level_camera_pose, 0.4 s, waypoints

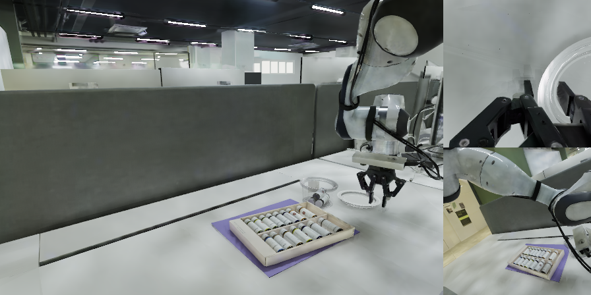R 506 383 782, 0 100 -2, -69 2 72, 29. Camera 404, -1 23 97, 100 2 0
R626596445500600498431502572029

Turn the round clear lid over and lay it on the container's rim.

R627596447500600500430500571030
